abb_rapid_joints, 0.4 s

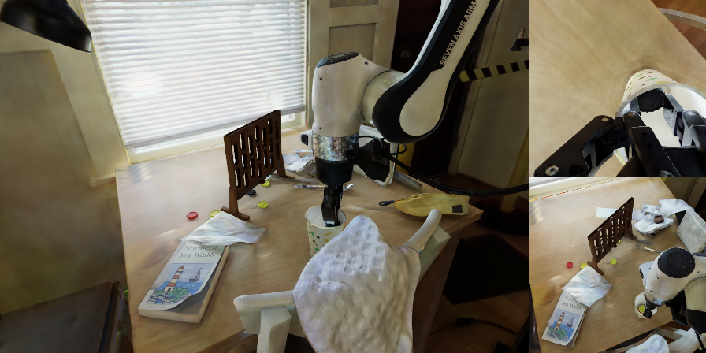R joints 7 28 21 -129 -24 153 23, 454 265 93, -1 -2 -100, -42 91 -1, 29. Camera 169 731 501, 64 -60 -47, -71 -70 -6
MoveAbsJ [6.9,28.3,20.9,-129.4,-23.8,153.0,23.3], vmax, fine, tool0;
g_MoveTo 28.9;

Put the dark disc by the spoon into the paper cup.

MoveAbsJ [7.9,29.7,20.7,-127.7,-24.1,153.7,23.9], vmax, fine, tool0;
g_MoveTo 0.0;
